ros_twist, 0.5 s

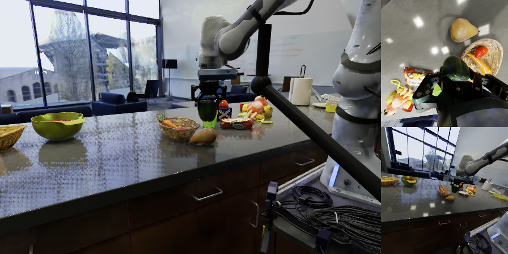R 474 161 120, 17 -11 -98, 51 86 -1, 74. Camera -225 815 279, 76 -61 -24, -63 -78 0

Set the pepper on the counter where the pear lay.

twist: {linear: {x: -0.112, y: -0.069, z: -0.025}, angular: {x: -0.09, y: -0.09, z: 0.16}}
gripper: {position: 0.034}
